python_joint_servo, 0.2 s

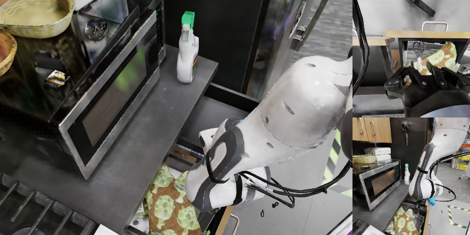R joints 17 21 7 -151 47 180 -49, 406 121 -4, 10 8 -99, -42 91 3, 48. Camera 144 437 964, 44 -34 -83, -61 -79 0
arm.servo_j([0.288, 0.364, 0.129, -2.633, 0.822, 3.142, -0.862])
arm.gripper.move(0.048)

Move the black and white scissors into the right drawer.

arm.servo_j([0.328, 0.401, 0.118, -2.626, 0.801, 3.171, -0.860])
